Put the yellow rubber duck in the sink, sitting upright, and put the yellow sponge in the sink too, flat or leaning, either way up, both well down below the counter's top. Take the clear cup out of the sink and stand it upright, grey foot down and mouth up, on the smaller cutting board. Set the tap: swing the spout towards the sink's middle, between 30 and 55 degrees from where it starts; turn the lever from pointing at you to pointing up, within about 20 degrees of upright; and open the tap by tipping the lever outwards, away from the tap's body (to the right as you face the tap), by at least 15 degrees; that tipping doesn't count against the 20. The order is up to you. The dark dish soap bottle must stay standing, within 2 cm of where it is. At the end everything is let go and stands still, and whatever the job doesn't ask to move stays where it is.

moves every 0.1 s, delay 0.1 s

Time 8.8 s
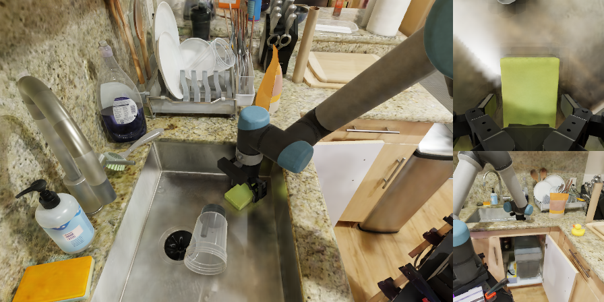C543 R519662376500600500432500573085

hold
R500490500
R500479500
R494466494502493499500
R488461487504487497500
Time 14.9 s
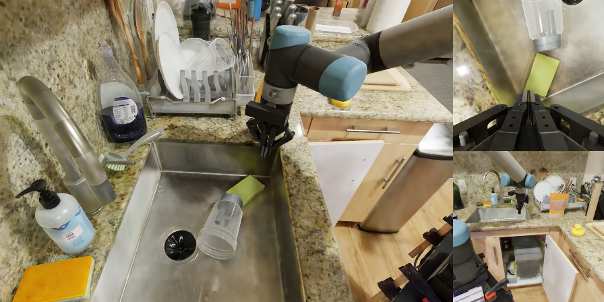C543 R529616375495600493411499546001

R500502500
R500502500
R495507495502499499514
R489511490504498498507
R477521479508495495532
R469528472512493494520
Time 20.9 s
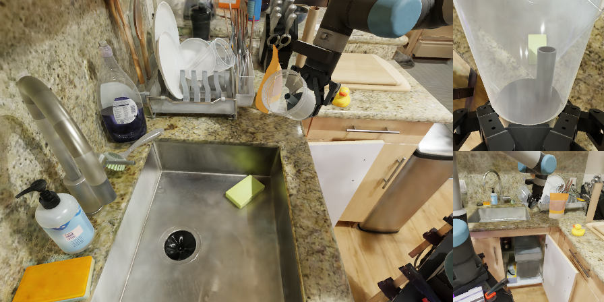C543 R555594399475595479435500576066

R543479560492514511490
R542480561492514512490
R543481561493514513490
R542484562493514513490
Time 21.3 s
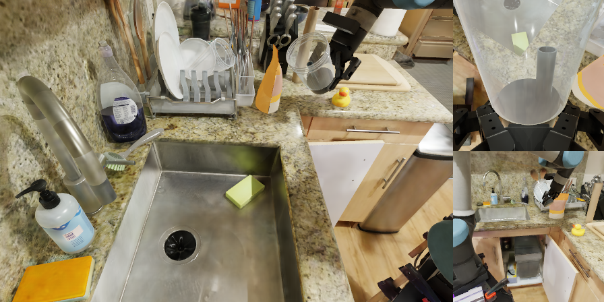C543 R573584423455586476452500588066

R543488563494514513490
R542493565494514514490
R543496565495514514490
R542502566495514514490
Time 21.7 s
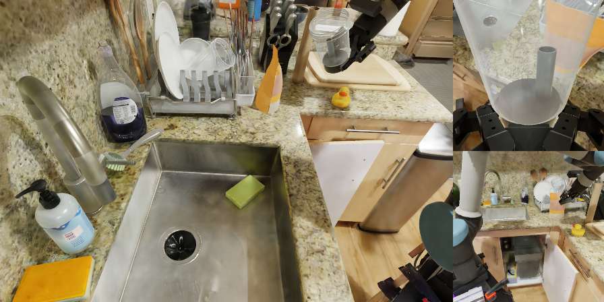C543 R588580446437575480469500595066

R542505566496515514490
R540511566496515515490
R539514566497514515490
R538520567498514515490
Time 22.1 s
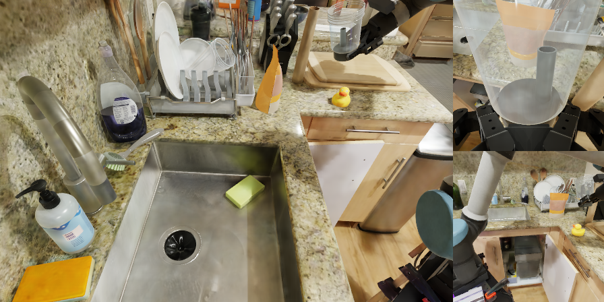C543 R603582470421561490487500599066

R538523566499514515490
R537527565499514515490
R536529565500514515490
R530537554500512512490
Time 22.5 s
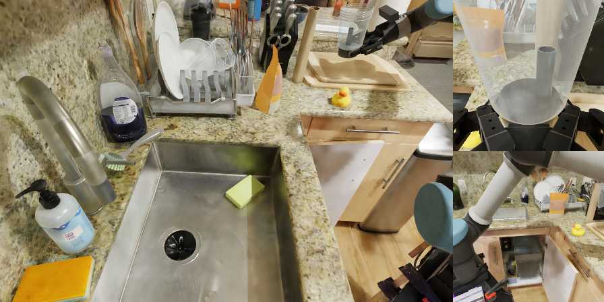C543 R615589491412547503503500600066

R525544543500510510490
R514544524500505505490
R508539513500502503490
R502523504
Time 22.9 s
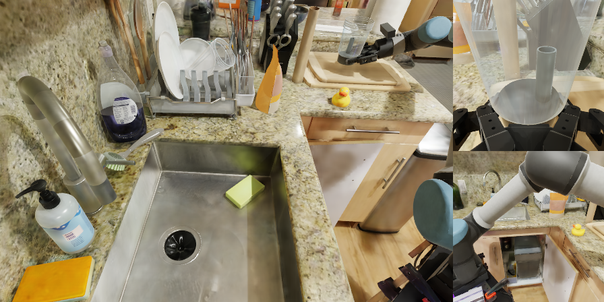C543 R623603505408537513514500599066

R502513502
R501504501
R501505501
R500505501
R500504501
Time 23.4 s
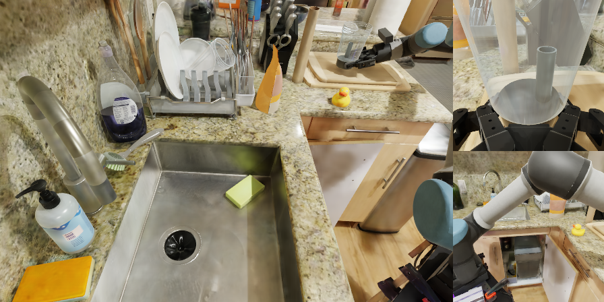C543 R624606505408536513514500599066

R500502500
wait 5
R500504500
R499508501
R498511501500500501490
R498511500
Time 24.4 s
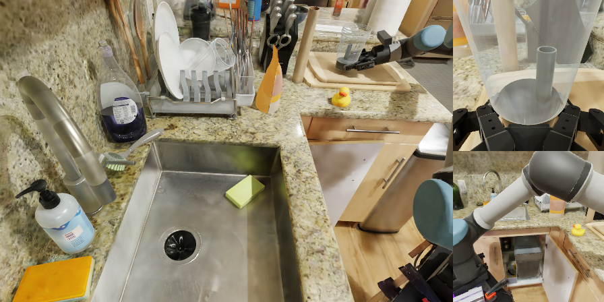C543 R623609506408536513514500599066

R497510500500500502490
R497509500
R498506500
R499503500
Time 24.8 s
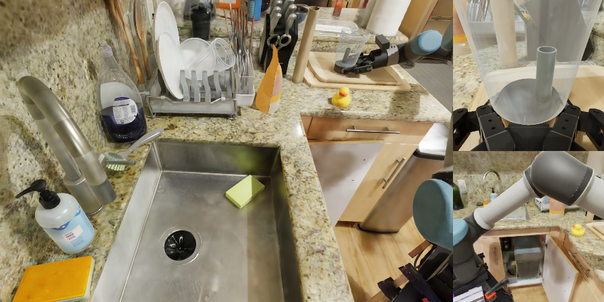C543 R623612506407534513514500599066

R499502499500500500518
R499501499500500500518
R499501499500500500518
R499501499500500500513
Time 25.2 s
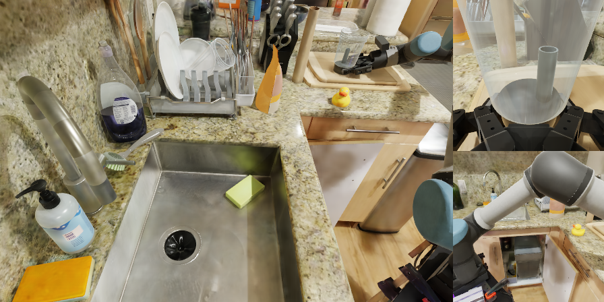C543 R623612506407534513514500599084

hold
hold
hold
hold
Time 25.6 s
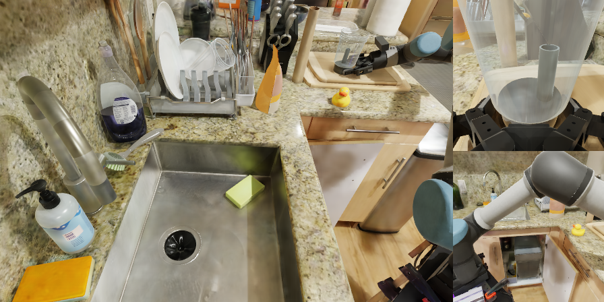C543 R623612506407534513514500599085

R512495498
R525490497
R540484492500499499500
R546480488500497497500
R546478470500490490500
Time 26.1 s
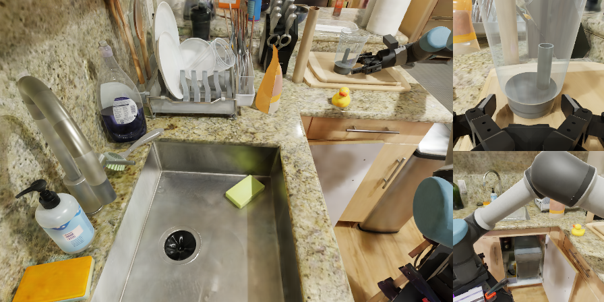C543 R634609503407535511513501599085

R543477456500483484500
R540477444502478479500
R540476443503476478500
R532479451505475477500
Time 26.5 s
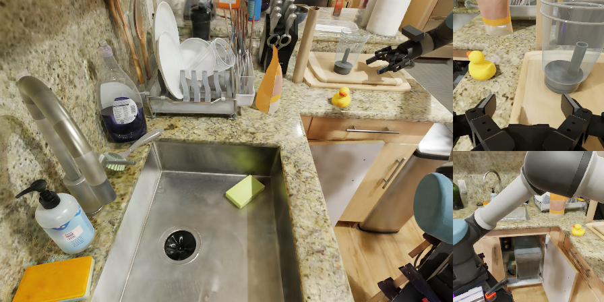C543 R649602484418556489488500599085

R525483459506474476500
R510489474509474477500
R501492481511474477500
R485497488513474479500
